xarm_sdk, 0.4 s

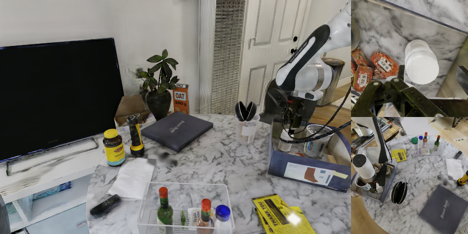R 509 -334 111, 1 -1 -100, 63 -78 1, 74. Camera 280 603 606, 64 -62 -45, -71 -71 -3
arm.set_servo_cartesian([509.5, -333.6, 111.4, 179.3, -0.2, 38.9])
arm.set_gripper_position(717)

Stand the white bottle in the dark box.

arm.set_servo_cartesian([502.8, -328.3, 218.5, 180.5, 0.0, 38.8])
arm.set_gripper_position(712)
